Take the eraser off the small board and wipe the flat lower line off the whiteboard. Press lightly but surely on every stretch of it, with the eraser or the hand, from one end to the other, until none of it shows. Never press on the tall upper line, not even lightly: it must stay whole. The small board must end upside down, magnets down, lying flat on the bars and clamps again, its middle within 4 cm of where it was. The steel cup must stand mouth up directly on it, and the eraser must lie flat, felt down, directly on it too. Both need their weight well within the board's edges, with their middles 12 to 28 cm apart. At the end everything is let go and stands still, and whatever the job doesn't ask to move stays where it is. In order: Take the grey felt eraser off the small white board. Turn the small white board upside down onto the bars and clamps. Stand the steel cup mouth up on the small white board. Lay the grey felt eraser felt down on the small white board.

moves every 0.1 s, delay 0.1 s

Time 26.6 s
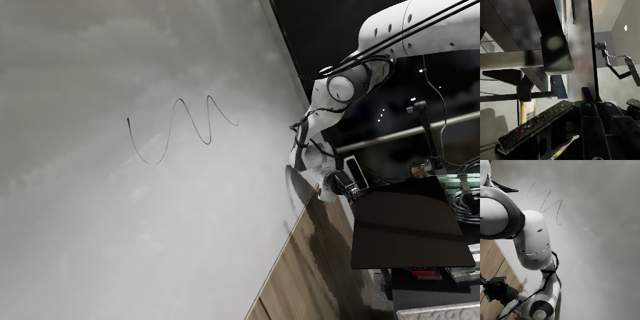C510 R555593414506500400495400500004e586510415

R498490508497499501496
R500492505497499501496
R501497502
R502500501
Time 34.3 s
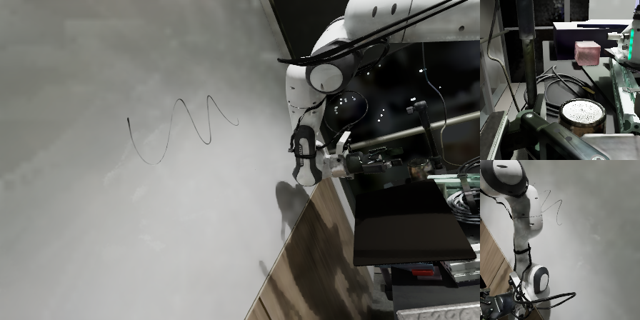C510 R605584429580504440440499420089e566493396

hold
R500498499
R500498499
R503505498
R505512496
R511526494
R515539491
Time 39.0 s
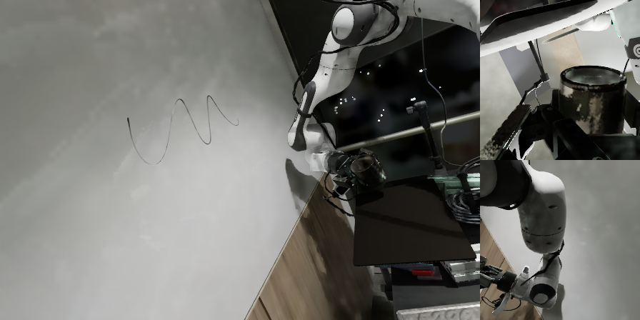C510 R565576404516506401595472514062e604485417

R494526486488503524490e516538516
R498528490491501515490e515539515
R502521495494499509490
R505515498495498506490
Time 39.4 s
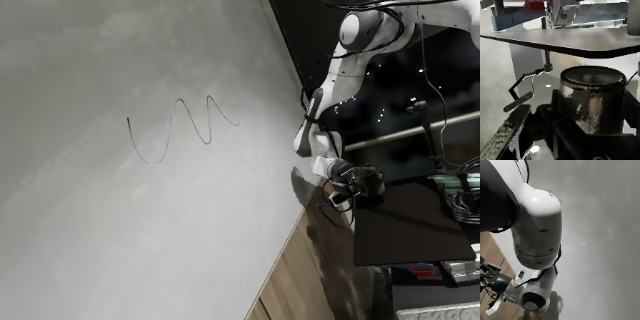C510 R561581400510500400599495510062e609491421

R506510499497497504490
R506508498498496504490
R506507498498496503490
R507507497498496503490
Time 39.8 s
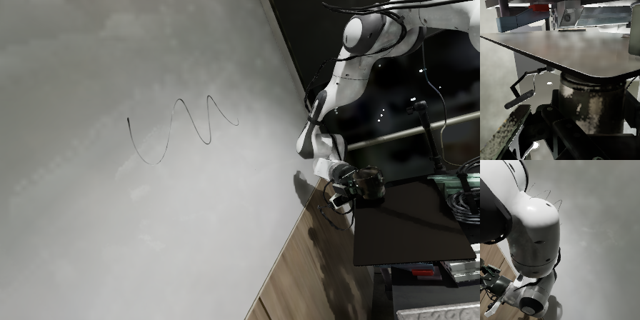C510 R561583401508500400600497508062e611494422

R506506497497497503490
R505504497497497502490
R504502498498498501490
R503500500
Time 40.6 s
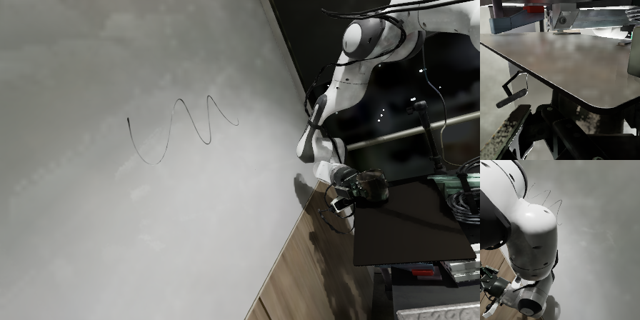C510 R562585400512498401599500512062e610497422

hold
R500498499
R500498499
R500498499
R500498499
R500502499
R500506498
R500509498
R499511498e512514505
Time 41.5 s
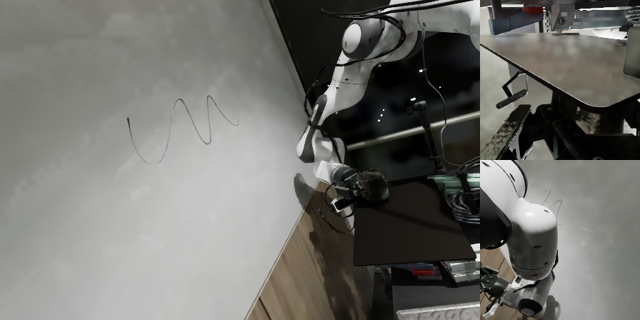C510 R563585400512498401599500512062e610497422

R498510498e515515506
R497509498
R496508499500502500527
R495508499500502499527
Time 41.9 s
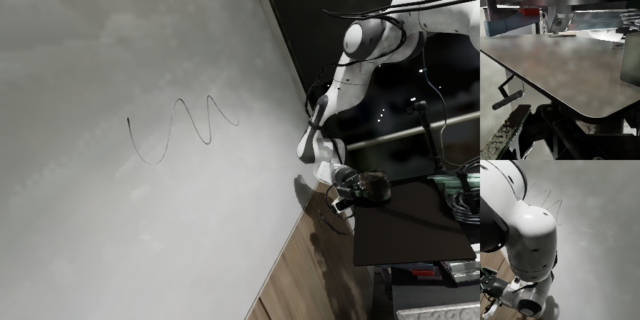C510 R564586400514498401599501514062e611498423

R495507500500502499527e519516506
R494507500500502499520e520517506
R495507500500503499511
R497507501500503500500
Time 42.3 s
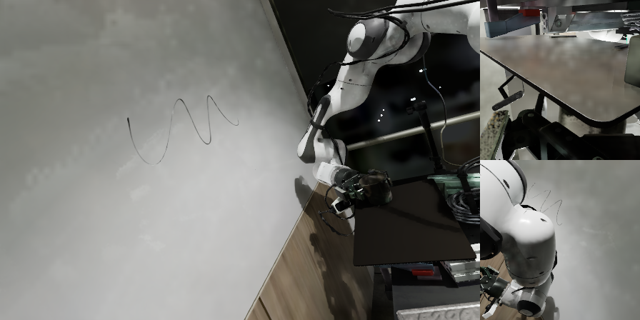C510 R563586399514498401599500514087e613499423

R498495509
R496483517
R495466523501499497500e503491499
R496453527501498494500e501483497
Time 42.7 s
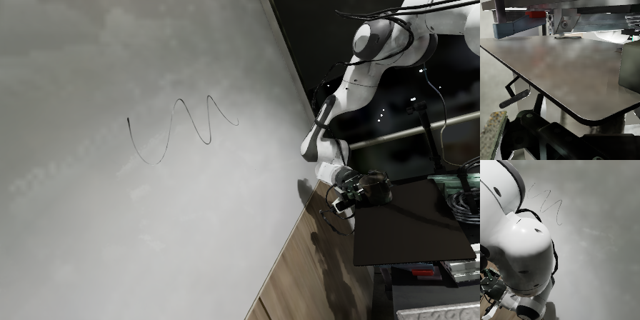C510 R562586402510498401600500510089e617502424

R498442522502498487500
R499436516504498481500
R496440502511499476500
R493445491517498474500
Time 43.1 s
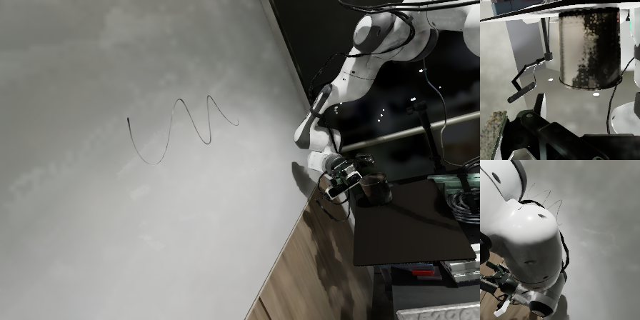C510 R561573409510498400599486510089e618496423

R488457474527498472500
R484470461536498471500
R483478452542498470500
R485481448546497470500
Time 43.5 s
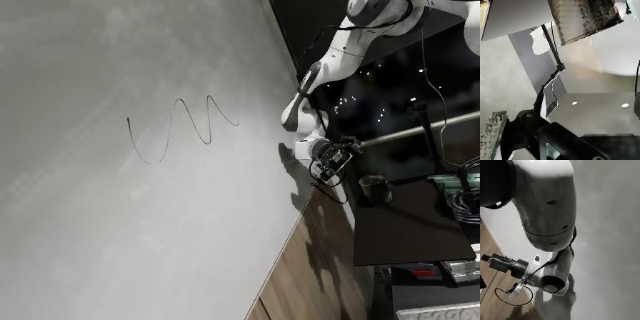C510 R554564406512518402591458503089e616478416

R488482448547498470500
R491484450548498470500
R494487452548499471500
R496490455548500471500
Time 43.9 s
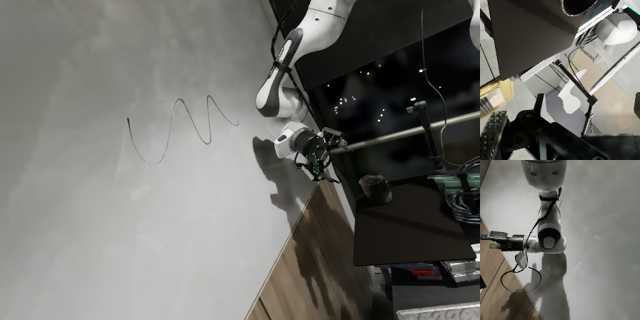C510 R545560393526552418574435482089e607454397

R497497454546505474481
R497503452544509477481
R498513447542517481483
R500521443541522485493
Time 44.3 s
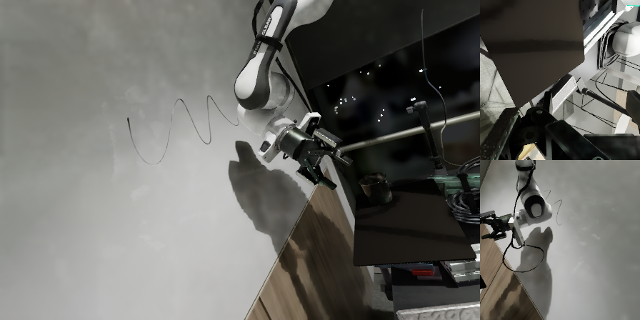C510 R539559377540572443552431449073e602442377

R502530437540529491500
R502534431539533495500
R504537428538537498500
R504537430538538499500
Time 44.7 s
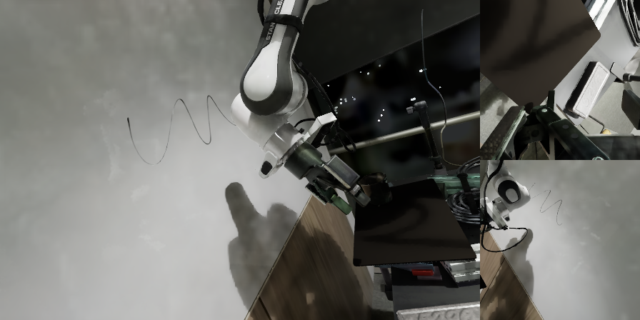C510 R534570355537585462524452416070e601437362

R507525454528527500500
R505523460526526501500
R503515479519519502500
R500518475521520501500
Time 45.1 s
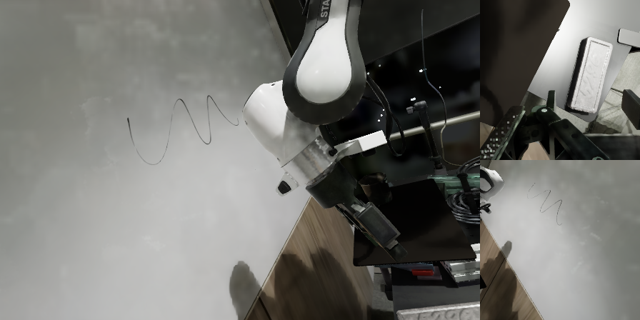C510 R533579336529593477496477403070e601435352

R500516478517517501500
R499516476515515501500
R499516475513514501500
R500512484509510501500
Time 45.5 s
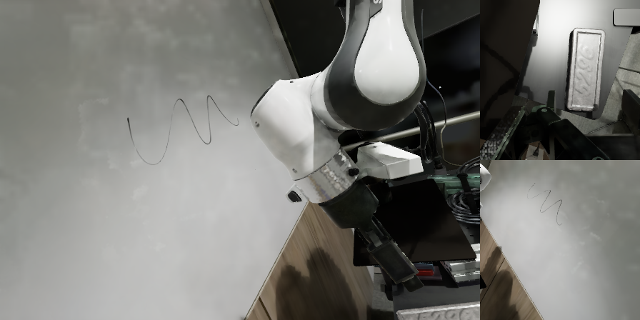C510 R532583329526596488479494402070e599436351

R501507493506506500500
R501504501503503500500
R499501506
R499500506e502499492
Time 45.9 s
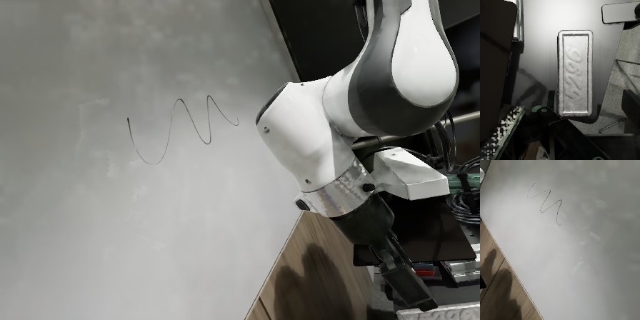C510 R533586324526596491473498404070e596437352

R499500505e502498491
R499499503
R500497501
R500496501
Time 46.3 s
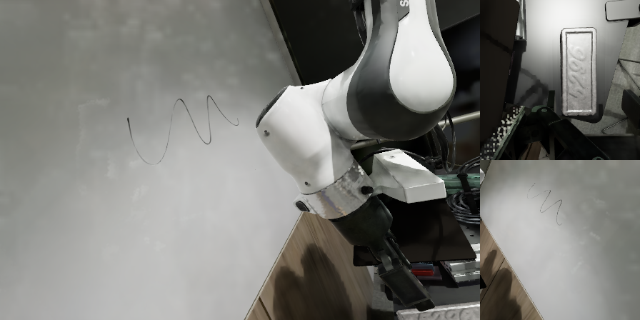C510 R532587325526596492472499404070e596437351

R500497502
R501497502
R502499501
R503500501
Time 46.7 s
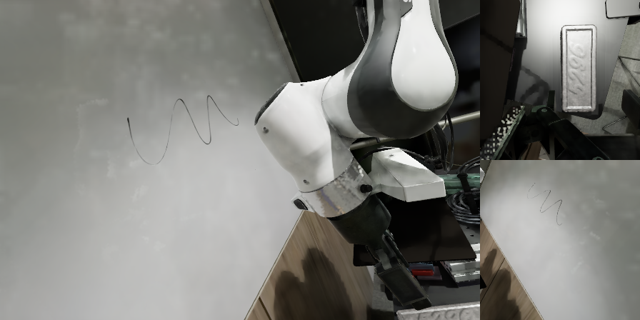C510 R531586326525597493472500404070e596437350

R504501501
R504501501
R504501501
R502500500
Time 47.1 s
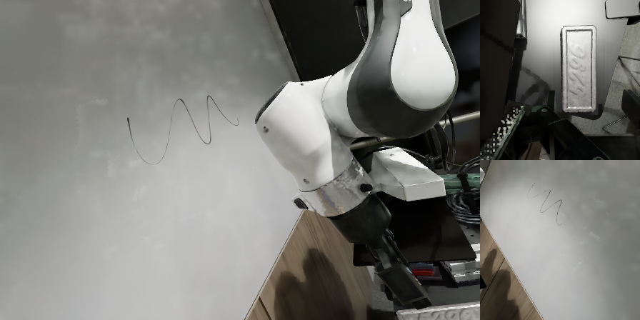C510 R532586326525597493472500404070e597437350

R501500500
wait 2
R503509499
R506519499500499500500
R511536497
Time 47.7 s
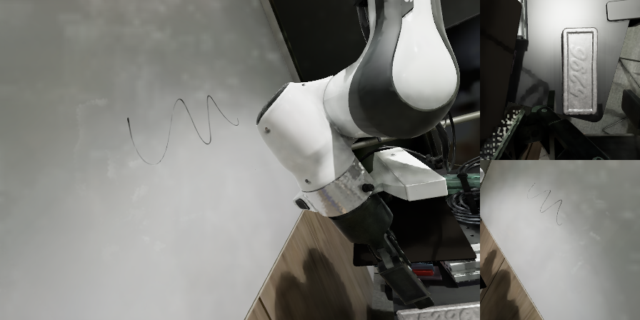C510 R533586326525596493473500404070e596437350

R512551494
R512556491499500500500
R510556488
R505546488
